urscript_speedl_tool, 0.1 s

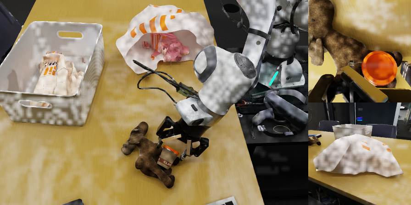R 50 712 442, -46 88 -13, 86 41 -29, 71. Camera 764, 0 74 67, 100 0 0

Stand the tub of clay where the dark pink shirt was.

speedl(in_tool([0.000, 0.000, 0.000, 0.03, -0.05, 0.02]), a=5)
rq_move(37)
